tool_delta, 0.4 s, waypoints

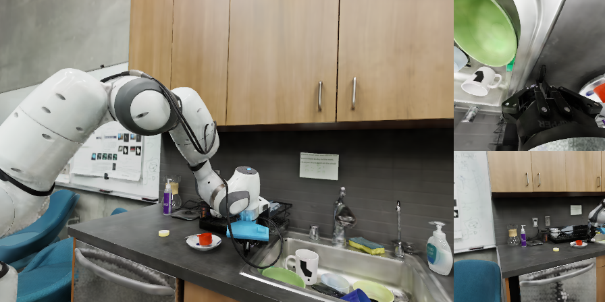R 89 363 848, 7 91 40, -99 0 17, 12. Camera 505, 0 -1 100, 100 -3 0

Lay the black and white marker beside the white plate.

R510510485500500500488
